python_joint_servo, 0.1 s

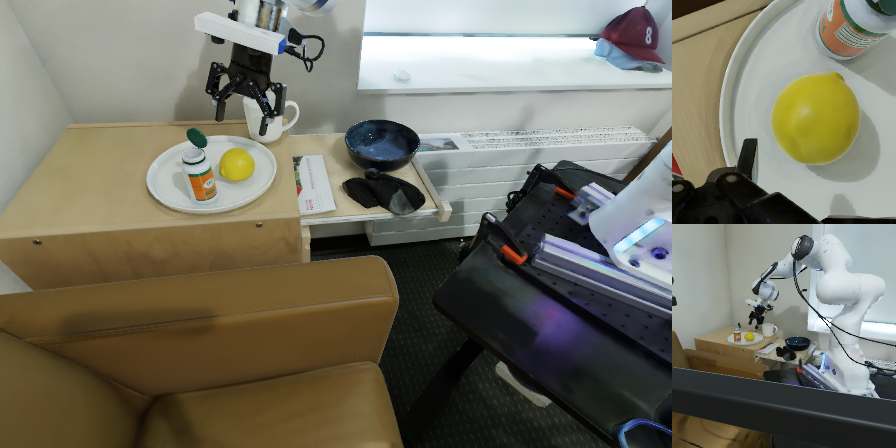R joints 3 49 24 -88 10 137 68, 638 350 150, -10 42 -90, 86 49 13, 88. Camera 103 629 498, 47 -50 -72, -69 -72 5
arm.servo_j([0.057, 0.861, 0.411, -1.530, 0.182, 2.391, 1.193])
arm.gripper.move(0.088)

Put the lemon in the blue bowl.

arm.servo_j([0.056, 0.867, 0.414, -1.551, 0.162, 2.427, 1.207])
arm.gripper.move(0.089)
